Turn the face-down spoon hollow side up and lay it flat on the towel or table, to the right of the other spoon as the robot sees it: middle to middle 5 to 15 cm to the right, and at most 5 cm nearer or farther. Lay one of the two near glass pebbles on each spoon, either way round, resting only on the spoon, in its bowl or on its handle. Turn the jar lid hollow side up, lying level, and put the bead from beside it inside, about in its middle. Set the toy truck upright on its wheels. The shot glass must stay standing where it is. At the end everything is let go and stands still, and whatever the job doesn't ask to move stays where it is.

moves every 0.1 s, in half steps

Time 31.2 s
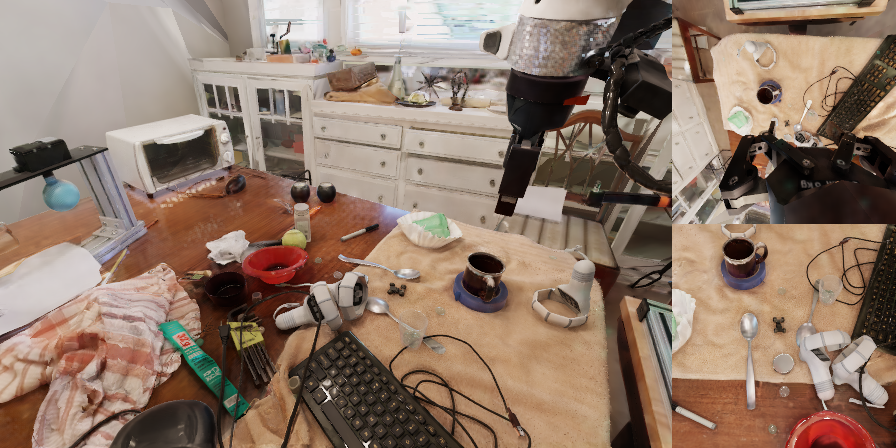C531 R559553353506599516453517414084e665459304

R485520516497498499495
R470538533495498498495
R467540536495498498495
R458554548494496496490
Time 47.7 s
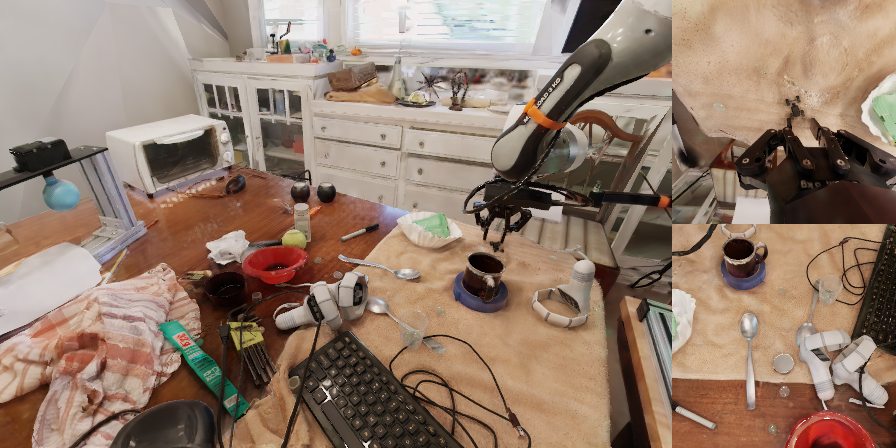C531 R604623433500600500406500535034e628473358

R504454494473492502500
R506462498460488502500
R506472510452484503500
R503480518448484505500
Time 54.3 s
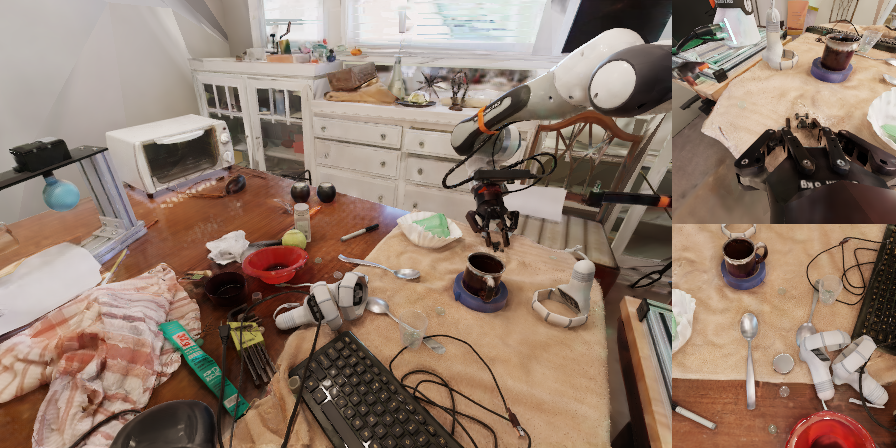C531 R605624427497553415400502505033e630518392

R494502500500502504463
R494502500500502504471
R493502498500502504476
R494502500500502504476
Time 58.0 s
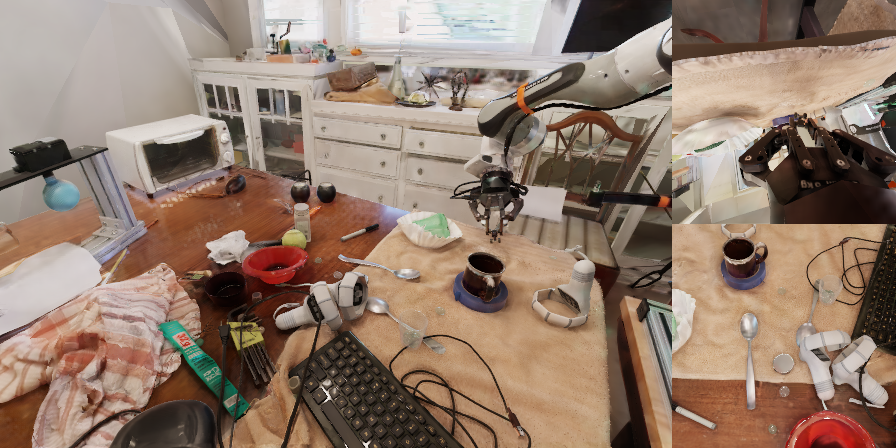C531 R599615427475553419588478459024e654511393

R496522512511500541490
R497522510508508533490
R495516508504510528490
R494508507502510523490
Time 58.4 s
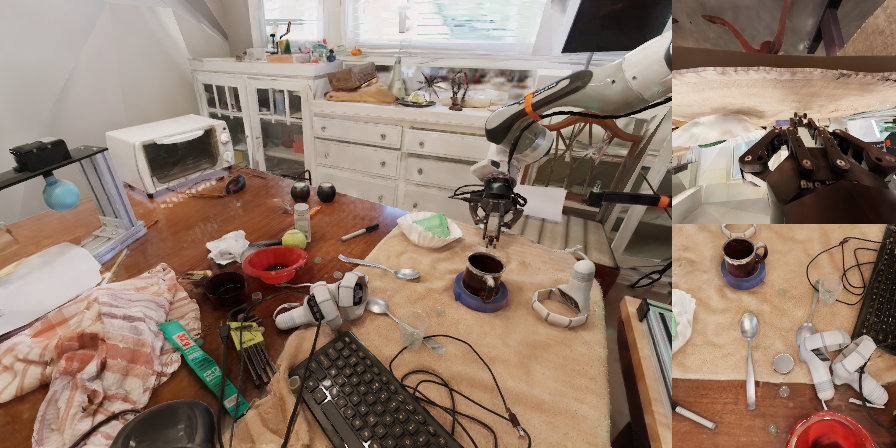C531 R599619428466552421590493456024e659513393

R494506507502506516490
R496506506502504512490
R496508506502504510490
R497504508501502508490
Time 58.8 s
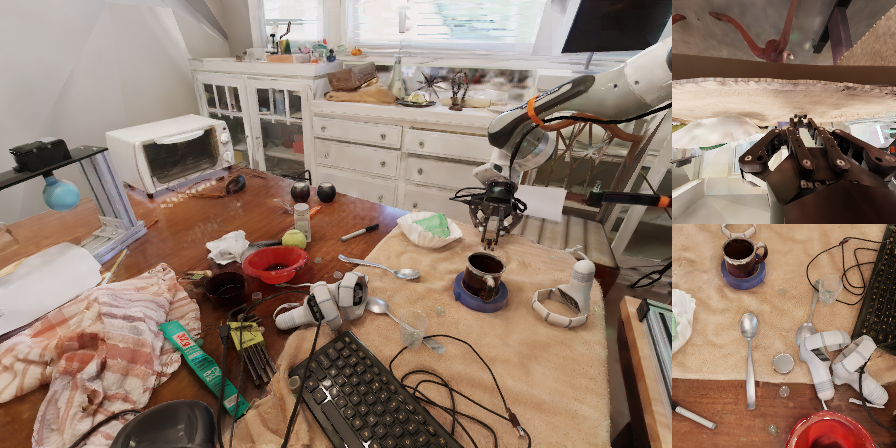C531 R598622428462551422589497455024e660514393

R498500507500502506490
R499496509500502506490
R501496508502502506516
R502496510502502506516
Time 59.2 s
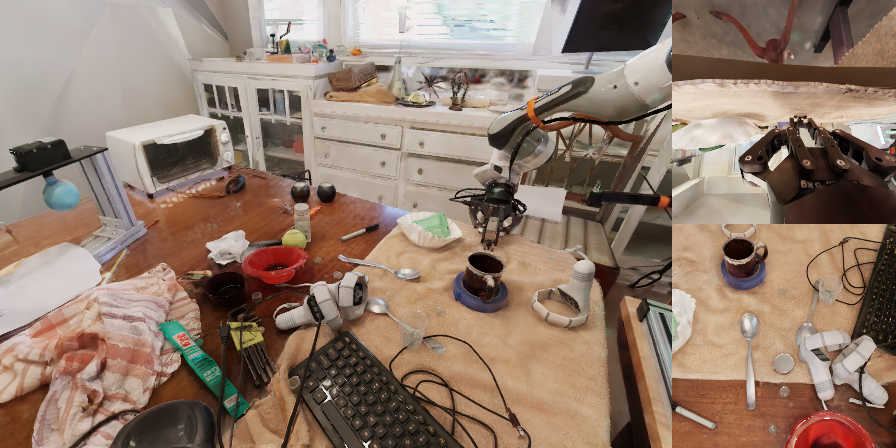C531 R598622427462550422589498455024e660515393

R502496510502502506516
R501494508500502504510
R502496506
R500496504
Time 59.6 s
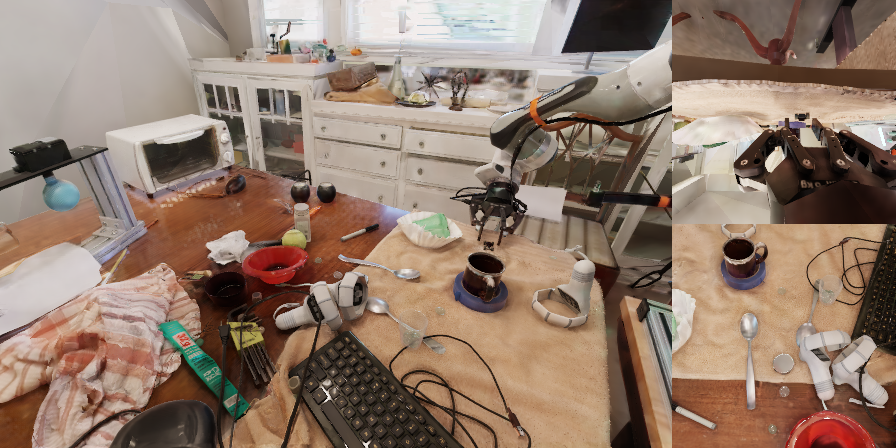C531 R598622428460550423589500454040e662515393

hold
hold
hold
hold
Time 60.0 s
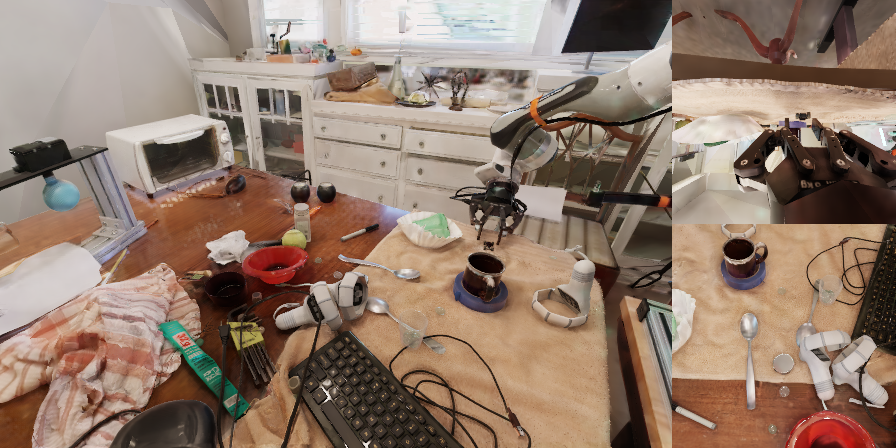C531 R598621429459550423589501453040e662515393

hold
hold
hold
R503498497
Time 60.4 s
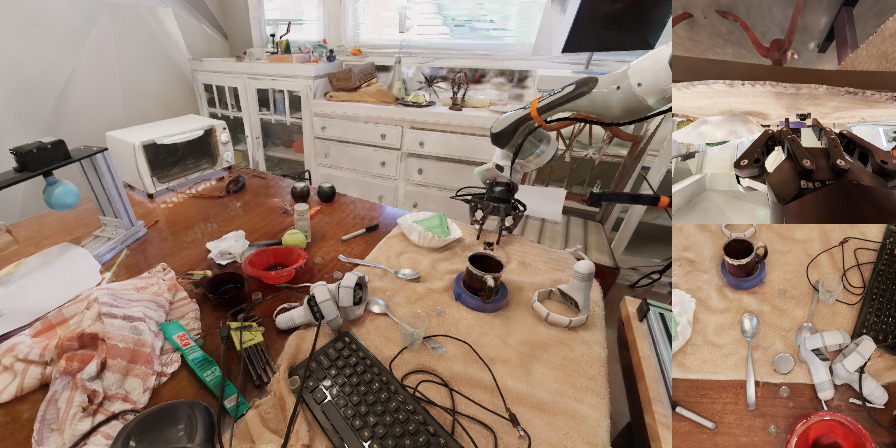C531 R598622429459550423588501453040e662516393

R503498497
hold
hold
hold
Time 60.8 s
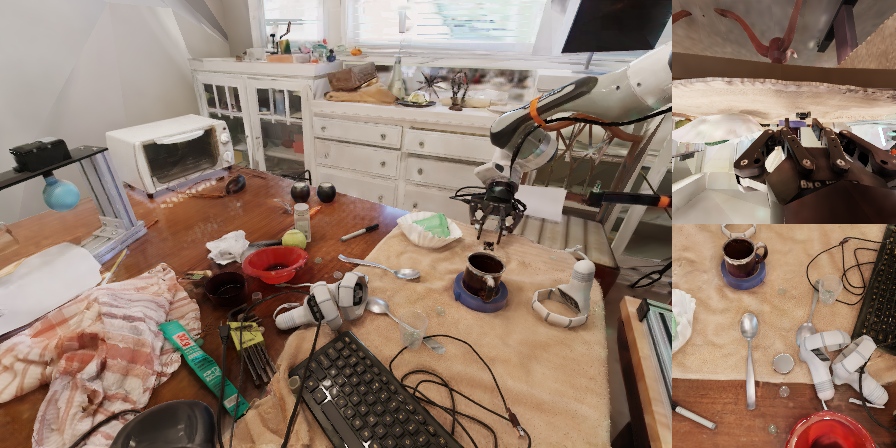C531 R598621429460549423589501454040e662516393

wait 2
R507480508
R510458515
R519448521502504489500
R523444521505508481500
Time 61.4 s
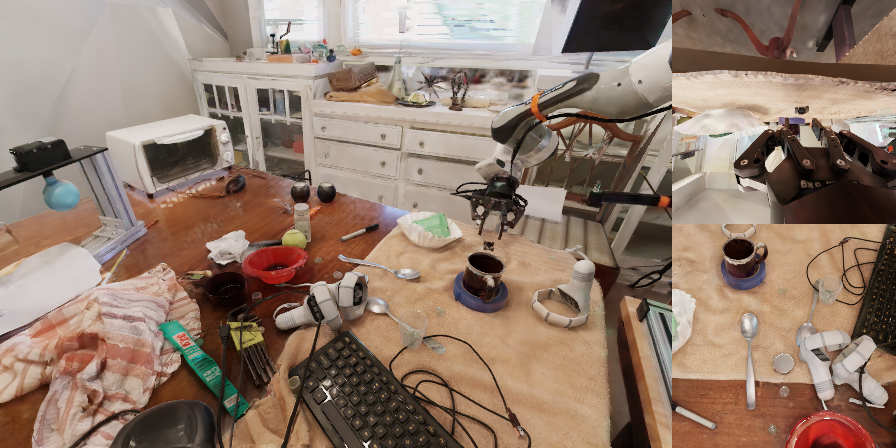C531 R599618431460550423589499454040e662514393

R530454510507514467500
R537464496509518456500
R542476482510522449500
R543488473513524444500
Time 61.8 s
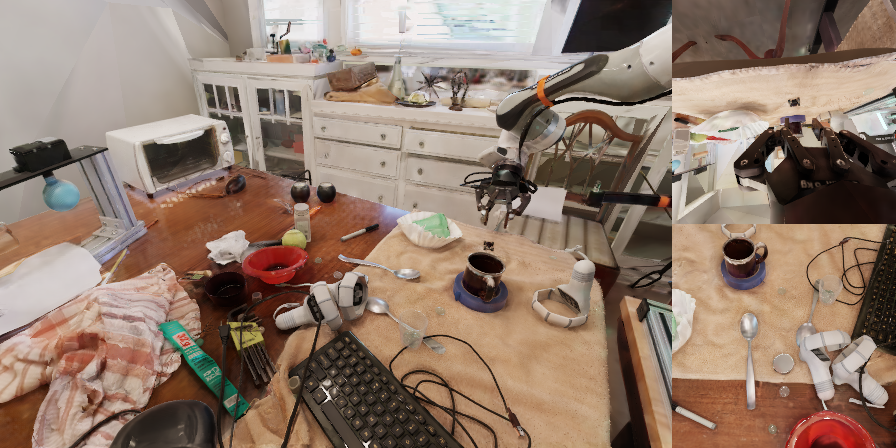C531 R603612433463558427583486446040e661506390

R545494468516526442500
R547498465518526442500
R550498462519528443500
R551498461521528443500
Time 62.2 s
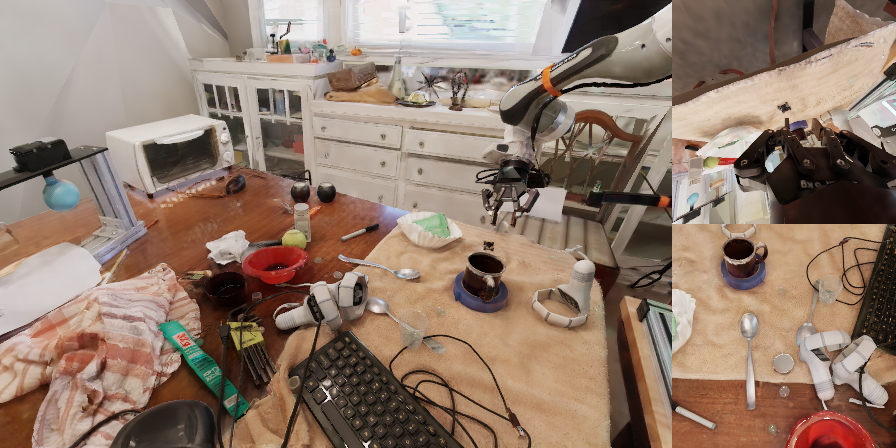C531 R607612432470569435570470436040e658494384

R553500460522530445500
R553500460522532445500
R553500458522532446500
R553500458525534448500
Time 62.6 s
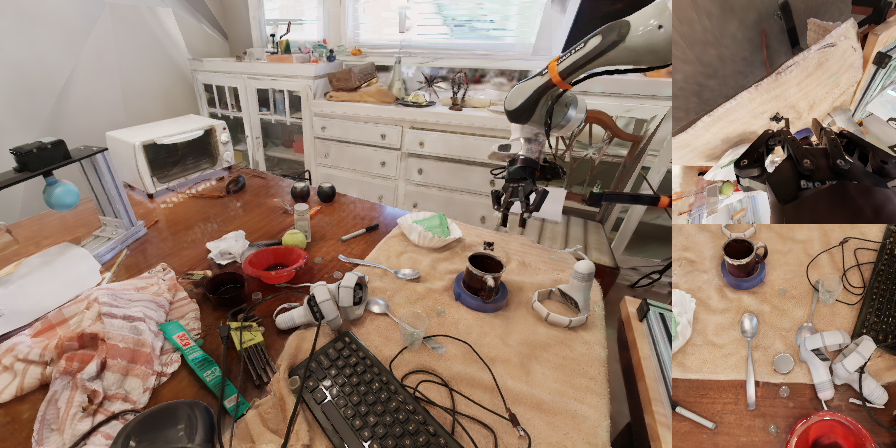C531 R612612429479580444551460424040e655484376

R553500458526534449495
R555500460528536451495
R555500460529538453500
R553500460530538454500
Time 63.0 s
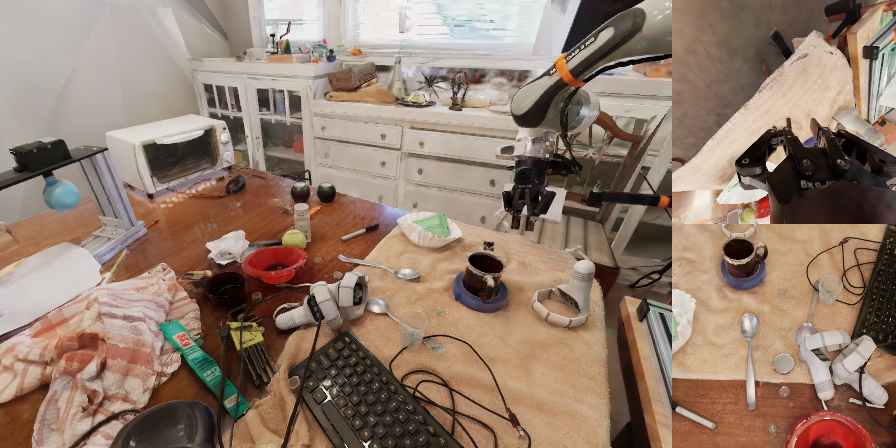C531 R617612426489588455528459413035e651476368

R553500458530538456500
R553500458531538458500
R551500459532540460500
R551500459534540461500
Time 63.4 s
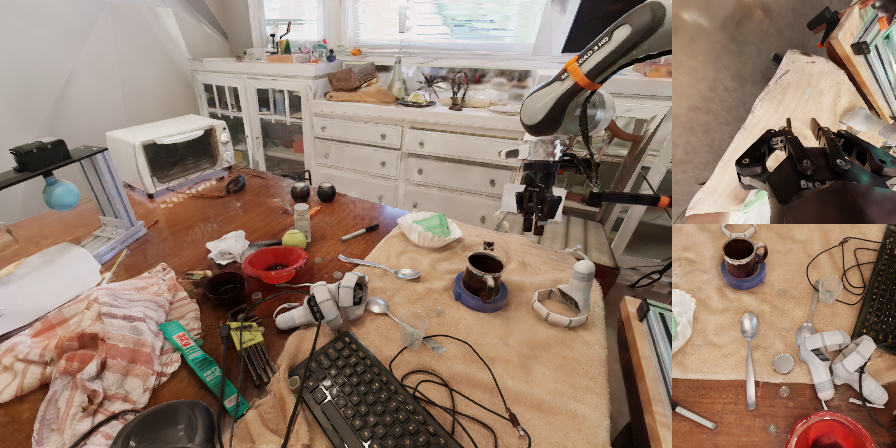C531 R623612423499594466504466406035e648470360

R549502460535540463500
R547502461536540465500
R536500465529530476500
R533500468527526481500
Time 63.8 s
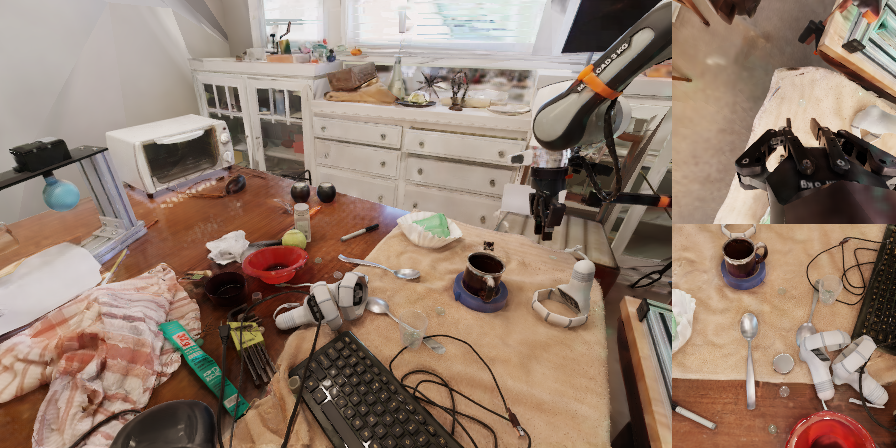C531 R627613420510597478484479403035e647467353

R530500471526524484500
R530502473526524484500
R524504474522520485500
R522506474521520488500
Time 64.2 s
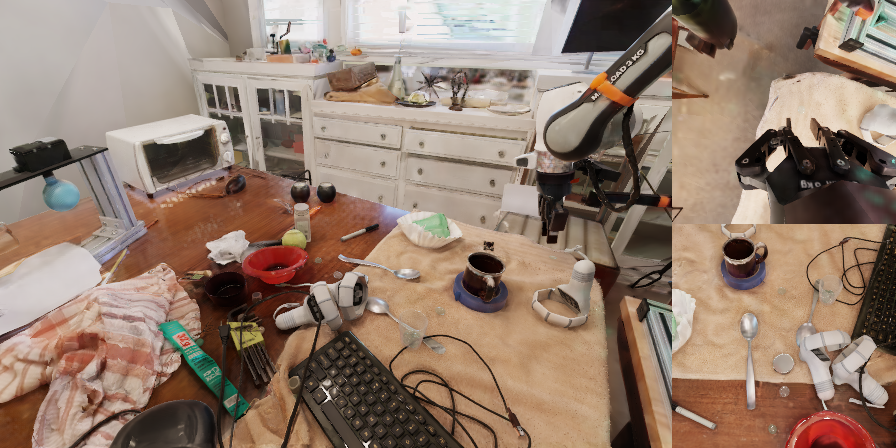C531 R630614419516598485473489404035e646465350

R519508476522518490500
R519508476520518490500
R513506478515512494500
R509502479512508498500
